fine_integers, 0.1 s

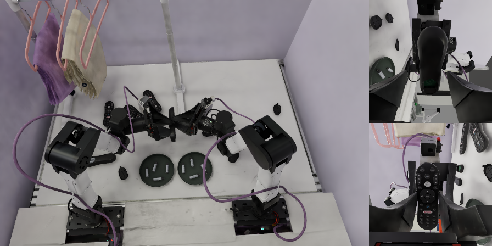R 310 -5 170, 46 89 2, 2 1 -100, 40. L 289 15 164, 19 -98 -2, 3 -1 100, 79. Camera -166 -26 967, 50 -1 -86, -5 -100 -1
30962,-476,17047,-15213,3654,-3858,3996,28949,1453,16411,15798,1750,1336,7932

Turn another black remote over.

30961,-475,17050,-15212,3653,-3859,2588,28849,1187,16978,15616,1506,1531,7982
